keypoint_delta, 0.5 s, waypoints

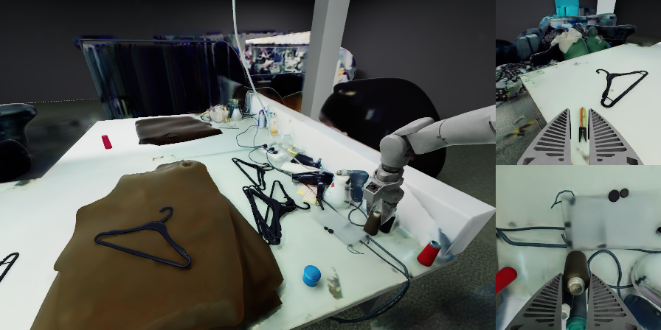R 506 566 579, 18 98 10, -48 0 88, 46. L -663 553 24, -81 50 32, 36 0 93, 32. Base. Camera 649, 0 50 87, 100 0 0

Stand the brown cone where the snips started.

R476456494497500507505499495 L500500500502500505498500496
